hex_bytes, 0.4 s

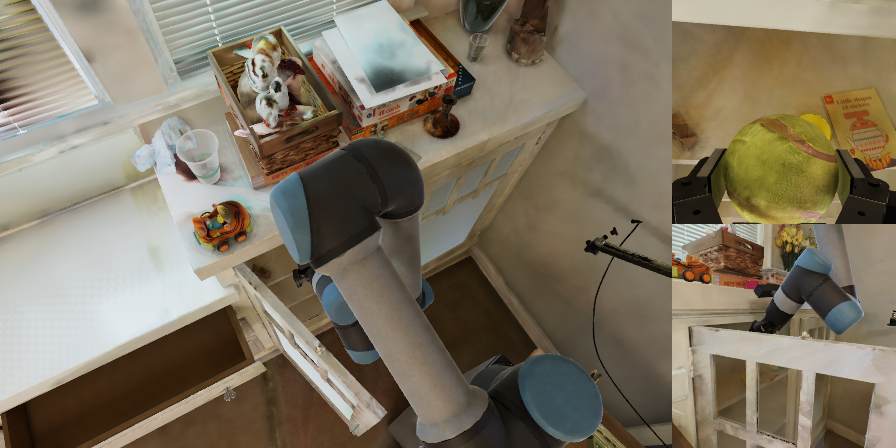R -46 1022 433, -24 73 64, 89 -10 45, 59. Camera 1256, 1 89 46, 100 -1 0

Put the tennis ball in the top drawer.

9C34BE4007D37F7755757
